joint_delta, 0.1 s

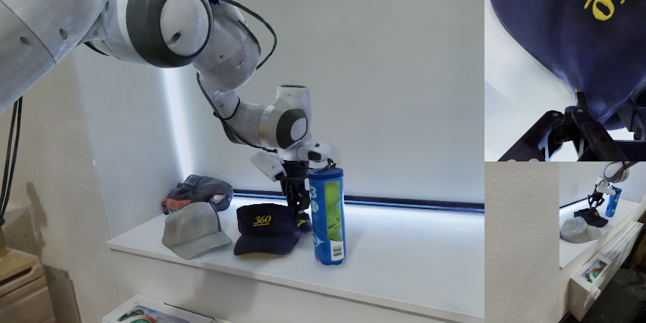R joints -15 52 21 -81 -10 138 34, 760 38 70, 13 16 -98, 50 84 20, 37. Camera 21 -444 390, 74 65 -18, 64 -76 -11

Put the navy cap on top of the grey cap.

R495498506518505474489463
